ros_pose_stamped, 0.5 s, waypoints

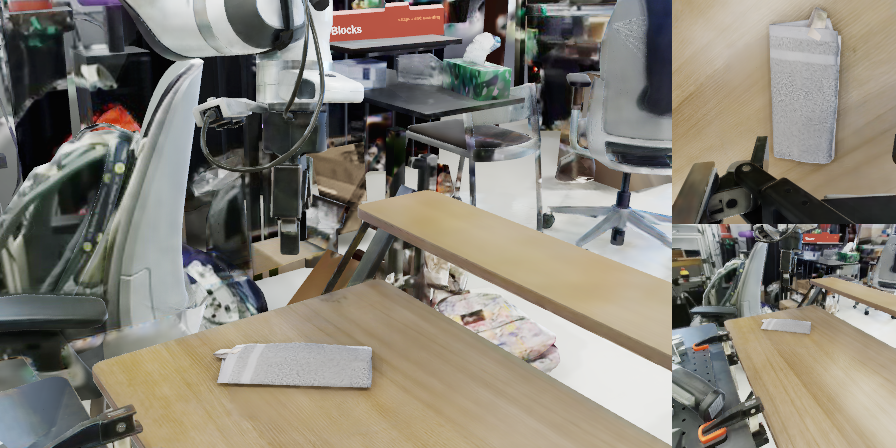R 586 227 143, -12 -17 -98, 55 81 -21, 89. Camera 208 -487 480, 49 80 -35, 85 -52 0
pose: {position: {x: 0.5863, y: 0.2267, z: 0.1431}, orientation: {x: -0.294, y: -0.950, z: 0.100, w: 0.032}}
gripper: {position: 0.0886}

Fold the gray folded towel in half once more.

pose: {position: {x: 0.5884, y: 0.2285, z: 0.1423}, orientation: {x: -0.295, y: -0.950, z: 0.099, w: 0.032}}
gripper: {position: 0.0888}
